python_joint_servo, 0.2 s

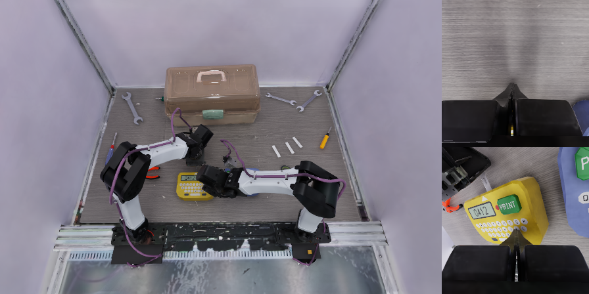R joints 68 97 57 -21 20 91, 170 55 59, 48 31 -82, -34 -80 -49, 0. L joints -38 105 64 -32 -14 -37, 293 101 22, 37 1 -93, 1 -100 0, 0. Camera -171 -9 972, 50 1 -87, -1 -100 -1
right.servo_j([1.186, 1.688, 0.995, -0.365, 0.345, 1.581])
right.gripper.move(0.000)
left.servo_j([-0.671, 1.828, 1.115, -0.556, -0.250, -0.645])
left.gripper.move(0.000)

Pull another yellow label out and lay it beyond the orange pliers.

right.servo_j([1.186, 1.712, 0.976, -0.426, 0.344, 1.569])
left.servo_j([-0.630, 1.888, 1.214, -0.521, -0.256, -0.590])
